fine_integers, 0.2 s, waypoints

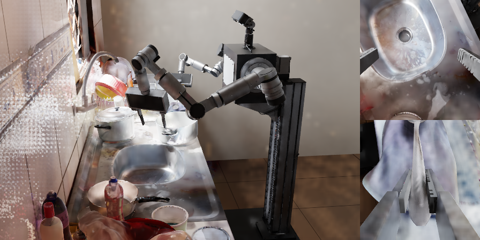R 271 -644 70, 17 61 -77, 97 -26 1, 15. L 467 303 253, -18 -38 -91, -90 43 0, 90. Camera 519 1838 828, -10 -93 -34, -99 10 0
27091,-64352,6978,-20815,-16077,-7539,1529,46689,30294,25282,14710,-23309,3279,9036

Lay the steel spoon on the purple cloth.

27096,-64714,5337,-20772,-16045,-7614,0,46693,30308,25251,14661,-23359,3165,9197
